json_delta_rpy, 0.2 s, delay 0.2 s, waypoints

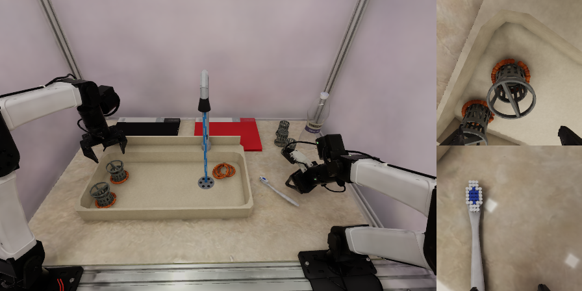R 248 -341 67, 49 31 -81, 56 -83 1, 37. L 342 285 130, 1 0 -100, 50 -87 1, 78. Camera -199 -35 638, 75 -7 -66, -7 -100 2

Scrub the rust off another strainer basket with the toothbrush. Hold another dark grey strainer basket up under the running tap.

{"right": {"position": {"x": -14.1, "y": 19.6, "z": -0.3}, "rotation": {"roll": 1.5, "pitch": -0.8, "yaw": 4.1}, "grip": 0.40}, "left": {"position": {"x": -0.1, "y": 0.0, "z": -0.1}, "rotation": {"roll": 0.1, "pitch": 0.2, "yaw": 0.4}, "grip": 0.86}}
